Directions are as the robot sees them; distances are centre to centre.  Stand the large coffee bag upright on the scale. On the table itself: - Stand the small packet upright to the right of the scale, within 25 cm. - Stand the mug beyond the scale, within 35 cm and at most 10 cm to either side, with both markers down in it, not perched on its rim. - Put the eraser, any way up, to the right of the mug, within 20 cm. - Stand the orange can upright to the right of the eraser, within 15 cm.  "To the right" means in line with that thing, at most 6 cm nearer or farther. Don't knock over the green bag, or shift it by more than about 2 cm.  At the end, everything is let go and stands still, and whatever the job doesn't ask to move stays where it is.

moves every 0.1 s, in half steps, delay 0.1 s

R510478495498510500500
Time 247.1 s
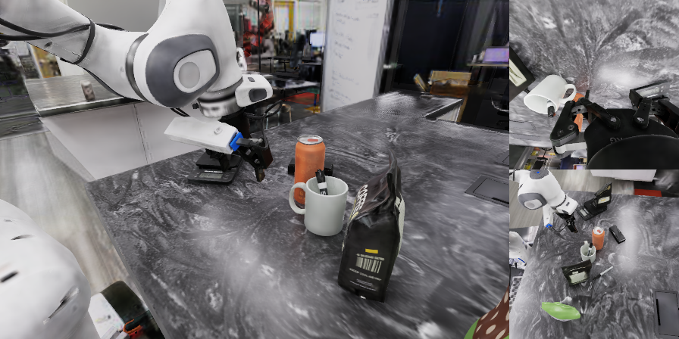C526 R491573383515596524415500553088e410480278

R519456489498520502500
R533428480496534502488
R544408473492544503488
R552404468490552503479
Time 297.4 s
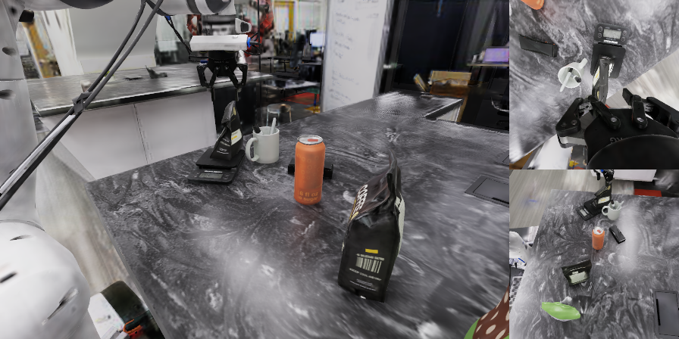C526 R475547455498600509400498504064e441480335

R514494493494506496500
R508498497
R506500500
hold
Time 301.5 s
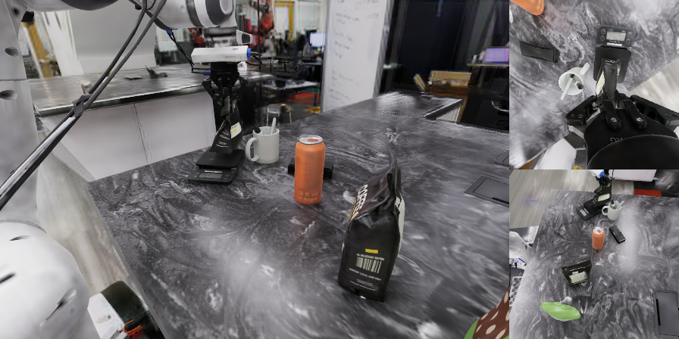C526 R477554454501600506400501507019e442481335

R500494504
R498500504
R498504504
R498506504
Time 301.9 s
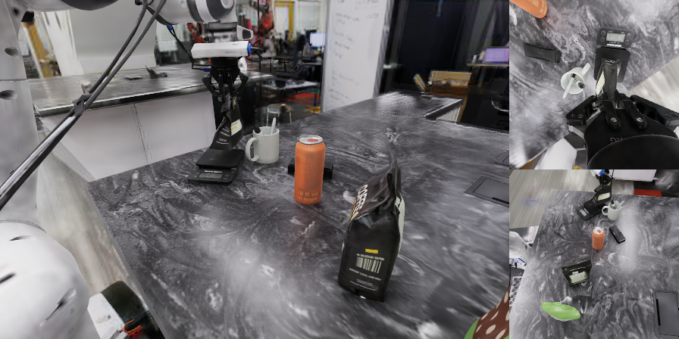C526 R477552453501600505400501507019e442481335

R498504504
R498504504
hold
hold
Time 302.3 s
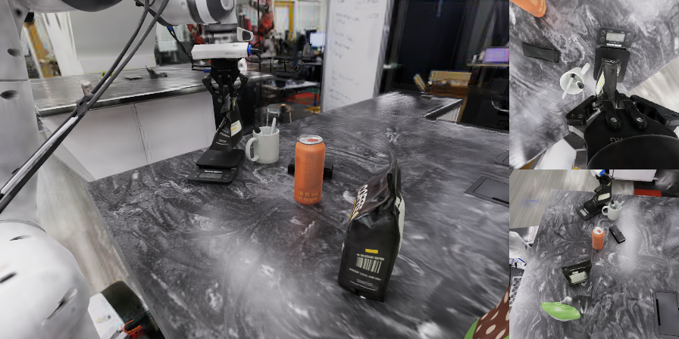C526 R477553454501600505400500507019e442481335

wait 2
R498470494
R497444486
R495426466
R494418446
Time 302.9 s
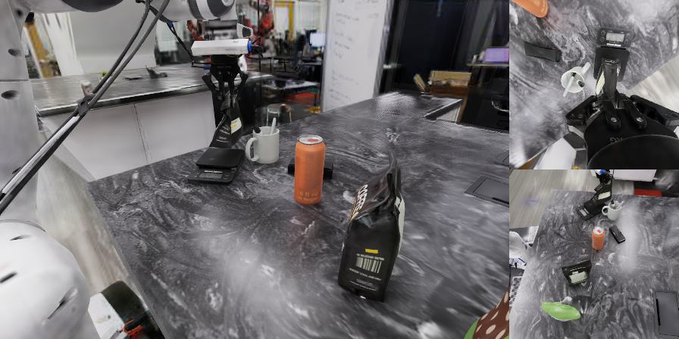C526 R477549454501600505400501506019e441481335

R496428426
R499440412
R507460401
R514480391
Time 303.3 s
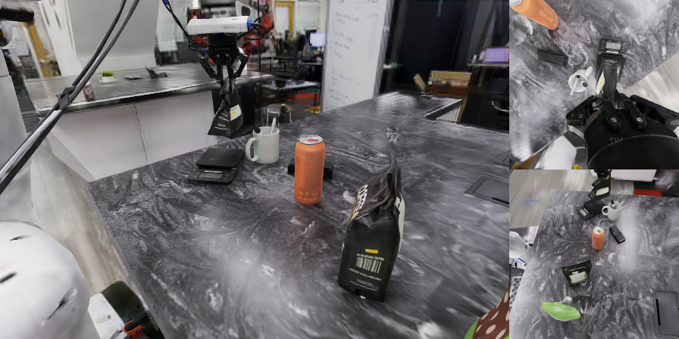C526 R478538447502600505400501506019e438478330

R520498386
R524510386
R528524390
R532532395
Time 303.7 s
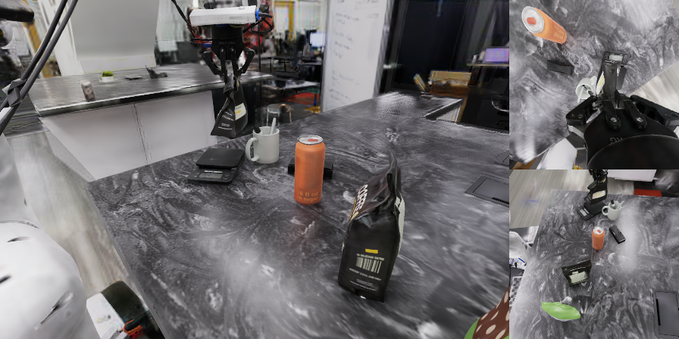C526 R483535434501600504400501506019e434475321

R537544405
R540552415
R541564427506502500490
R541572435506502500490
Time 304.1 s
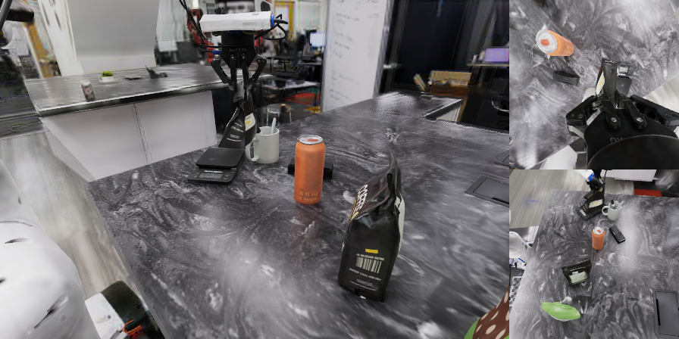C526 R490540422500600503400500506019e431474315

R538580447506502500490
R535586455506502500490
R526586468506502500490
R518582477506502500490
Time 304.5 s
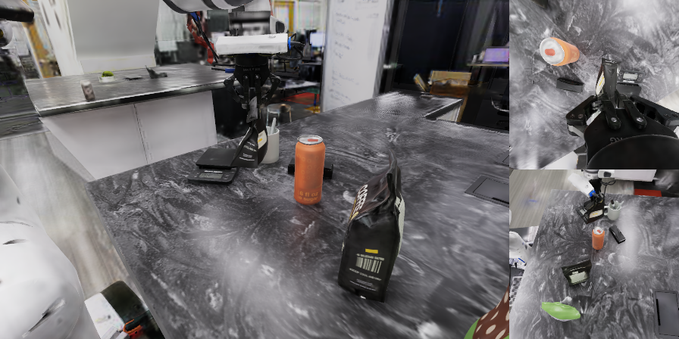C526 R497550415500600503400500506019e431474313

R513570483
R507562489
R505554492
R503546492
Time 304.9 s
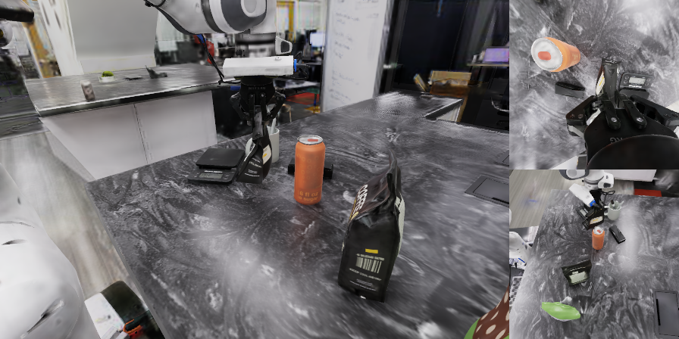C526 R499559414500600503400500505019e432474313

R501540492
R501534492
R501532492
R501532492
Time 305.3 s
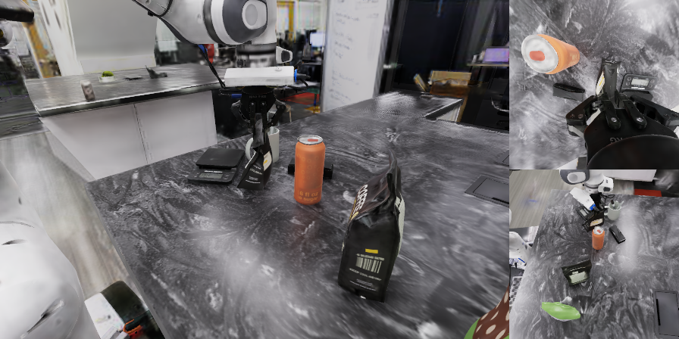C526 R500563414500600504400500505019e432474314

R501534492
R499530492
R499524492504502500540
R499518492504502500540
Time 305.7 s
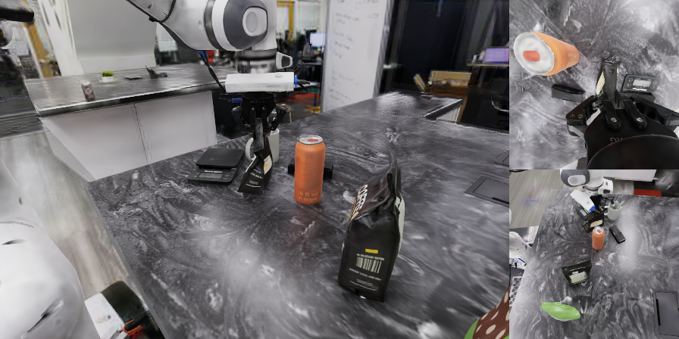C526 R500566414500600504400500505019e433474314

R500514494504502500540
R500514494504502500532
R500514494504502500524
R499512492504502500515
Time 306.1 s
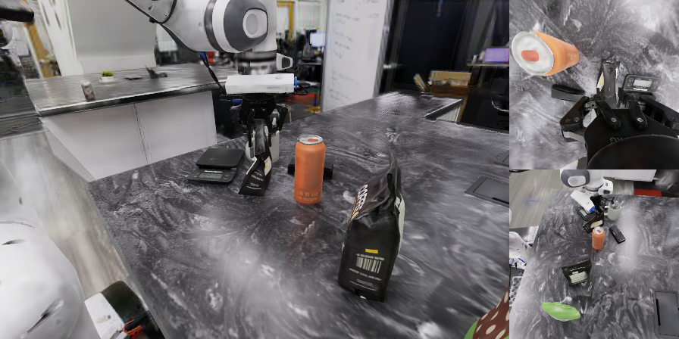C526 R500567414500600504400500506050e433474314

R497508492502502500506
R495502492
R494498494
R494494496
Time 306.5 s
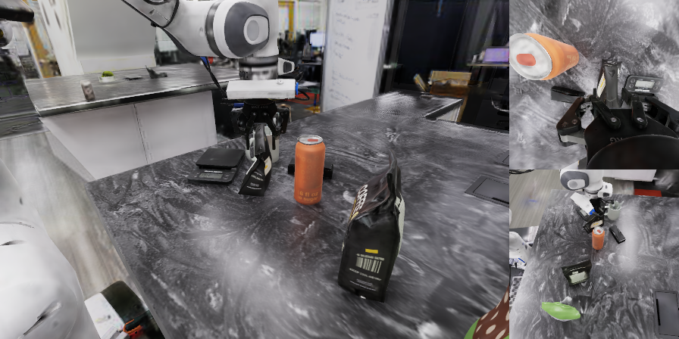C526 R500569413500600505400500507060e432474314

R496496498
hold
hold
hold
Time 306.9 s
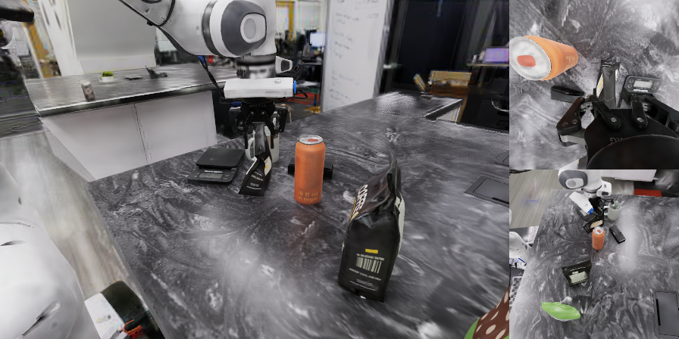C526 R500568413501600505400500506060e431474313

hold
hold
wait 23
R500470500
R500440500
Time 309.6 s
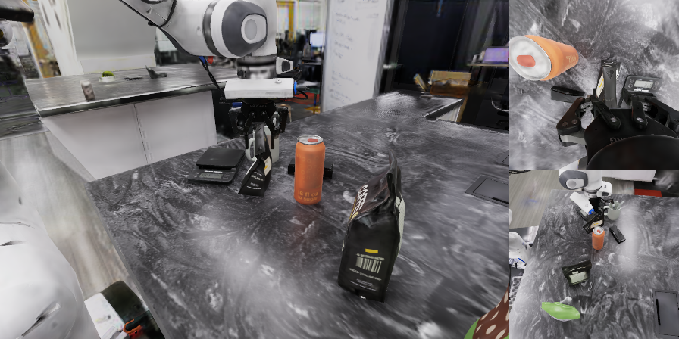C526 R500568413501600506400500507060e432474314

R504410494
R505390486
R518392469498506502506
R533402455496510502506
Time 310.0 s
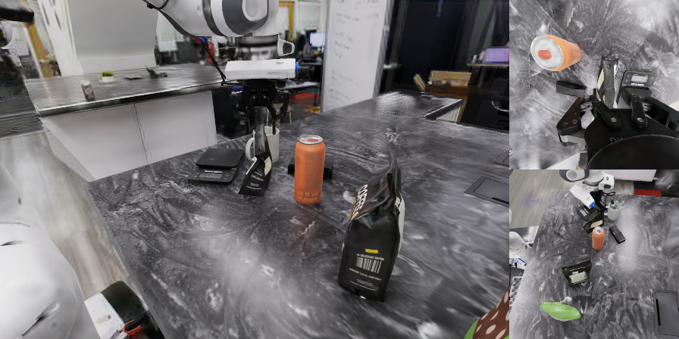C526 R501557414501600506400500507061e431474313

R546422444496512502515
R556438440494514502510
R561454437494514502519
R565464435492514501511
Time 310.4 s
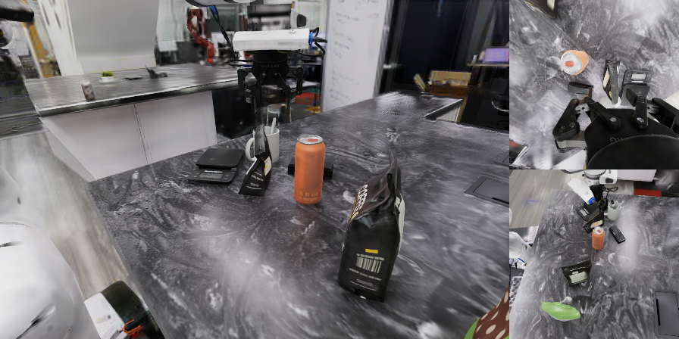C526 R508545409501600506401500514077e431474311

R569478435492514501510
R573490434490514501500
R554498450490508501500
R547510454492506501500
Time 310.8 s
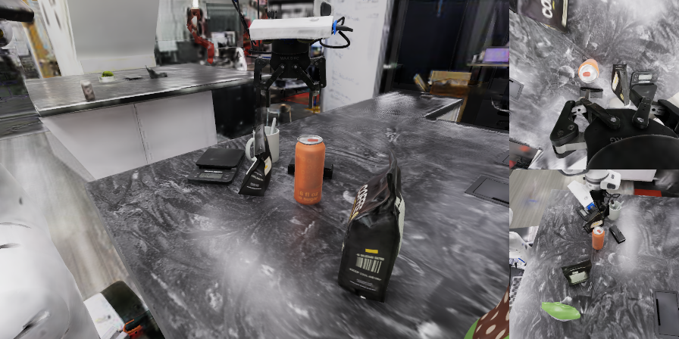C526 R518542401500600505402499522088e433474311

R541518461492504501500
R539520461492504501500
R534516465494502498500
R528518472494500498500
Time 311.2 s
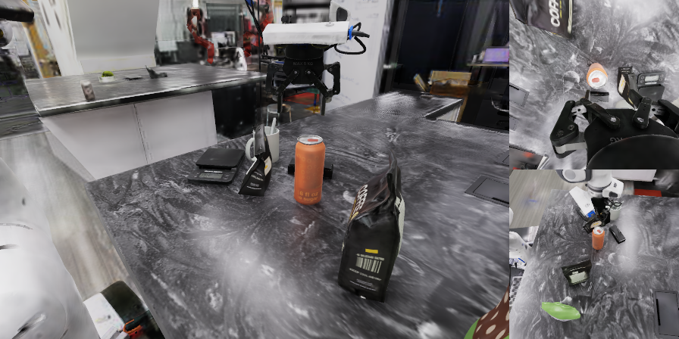C526 R523545396499600504404498526088e435474312

R520518476
R519518481496498496500
R517518481496498496500
R517520481498498496500
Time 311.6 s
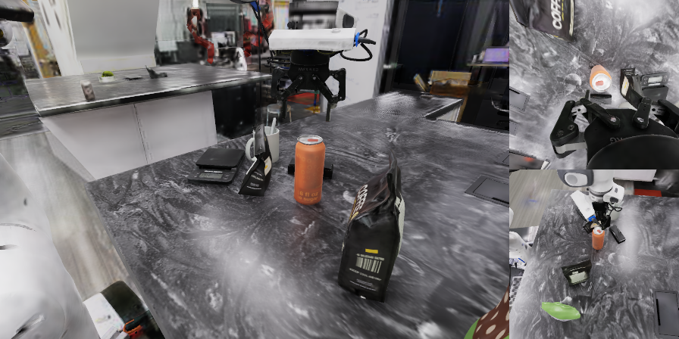C526 R525547395498600502404498528088e437474313

R514522479
R514524479498498496500
R510520479498496496500
R509514481498496496500
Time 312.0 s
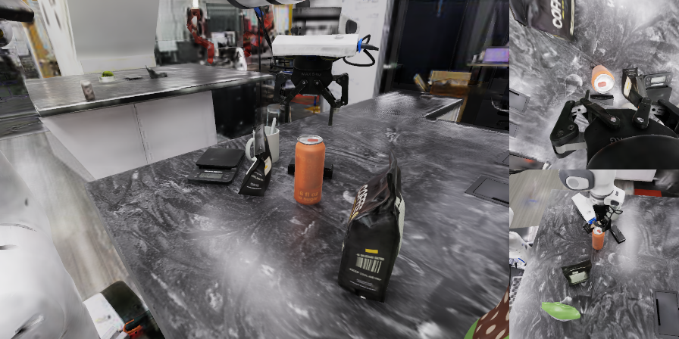C526 R526549395498600502404498529088e438474314

R507508481498496494500
R507506481498496494500
R505504482498496494500
R504504480498496496500
